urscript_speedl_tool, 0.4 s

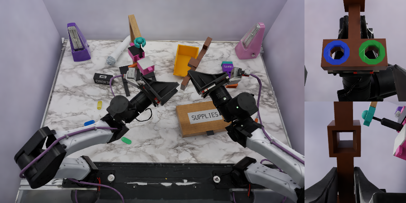R 146 598 457, -50 -24 83, 10 94 33, 14. L 80 622 415, 74 -28 61, -7 -94 -34, 83. Camera 936, 1 87 50, 100 -1 0

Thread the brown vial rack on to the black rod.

speedl(in_tool([0.000, 0.001, 0.000, -0.01, 0.00, 0.00]), a=5) # right
rq_move(255) # right
speedl(in_tool([-0.009, 0.001, 0.032, 0.00, 0.00, 0.00]), a=5) # left
rq_move(0) # left
